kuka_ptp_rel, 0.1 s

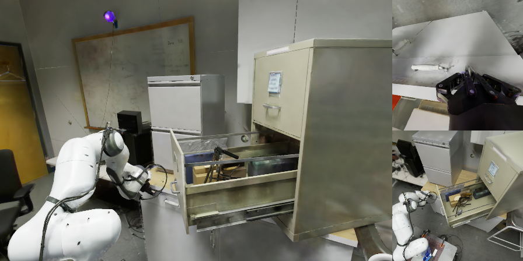R joints 48 50 -21 -99 -51 164 91, 650 342 -79, 57 -15 -81, 13 99 -9, 1. Camera -192 -533 662, 82 52 -25, 53 -85 -3

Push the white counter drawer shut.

PTP_REL {A1 0.55, A2 -0.50, A3 -0.37, A4 -0.91, A5 -0.39, A6 0.24, A7 0.65}
GRIP(0.3)
